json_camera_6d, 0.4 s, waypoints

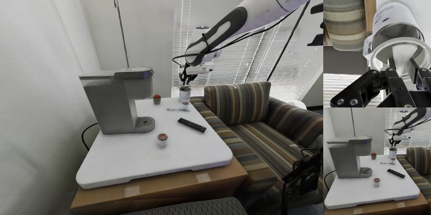R 181 -181 770, -4 61 79, -99 8 -11, 25. Camera 375, -2 -86 -50
{"arm": {"position": [0.181, -0.181, 0.770], "rotation": [0.133, 0.788, -0.600, -0.990, 0.080, -0.115], "gripper": 0.025}}

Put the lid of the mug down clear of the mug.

{"arm": {"position": [0.164, -0.100, 0.630], "rotation": [0.267, 0.765, -0.585, -0.960, 0.159, -0.231], "gripper": 0.000}}
